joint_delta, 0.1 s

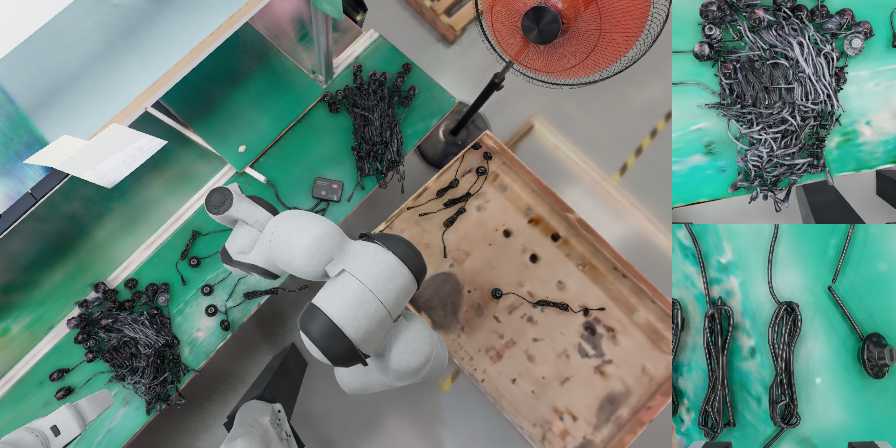R joints -24 20 34 -132 -20 147 -11, 514 -127 257, 0 0 -100, 99 -14 0, 47. L joints 11 -37 18 -155 10 120 65, 307 397 453, 4 -3 -100, 0 -100 3, 78. Camera 226 -239 1246, 13 -10 -99, -59 -81 0

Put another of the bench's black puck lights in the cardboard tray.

R551557462519441531562501
